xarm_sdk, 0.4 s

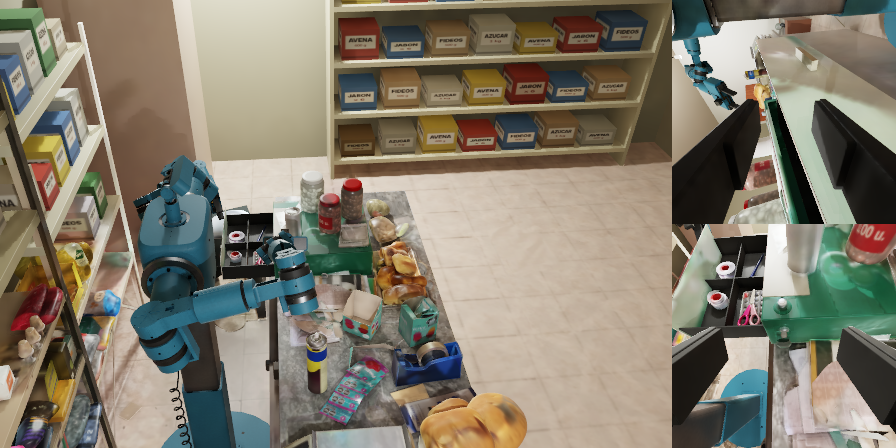R 321 134 234, -3 74 -67, 100 -2 -6, 72. L 68 531 121, 33 -92 -23, 4 26 -97, 34. Camera 341 -1552 1530, 8 81 -58, 100 -9 0
right.set_servo_cartesian([321.2, 133.8, 234.1, -175.1, -47.6, 85.5])
right.set_gripper_position(845)
left.set_servo_cartesian([67.6, 530.8, 121.3, -103.3, 6.9, -162.0])
left.set_gripper_position(405)

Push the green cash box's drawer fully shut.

right.set_servo_cartesian([321.1, 133.8, 234.0, -175.0, -47.6, 85.5])
right.set_gripper_position(850)
left.set_servo_cartesian([173.9, 531.0, 118.9, -99.0, 9.7, -153.8])
left.set_gripper_position(401)
